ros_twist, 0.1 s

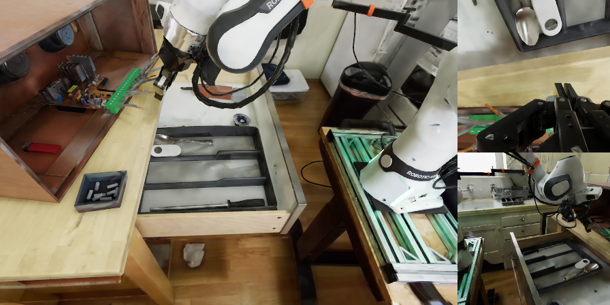R 667 -128 65, 46 -9 -88, 17 98 -1, 6. Camera 494 381 414, -3 -67 -74, -100 -2 6

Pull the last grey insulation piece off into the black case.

twist: {linear: {x: -0.049, y: 0.010, z: 0.003}, angular: {x: 0.00, y: 0.00, z: 0.00}}
gripper: {position: 0.000}
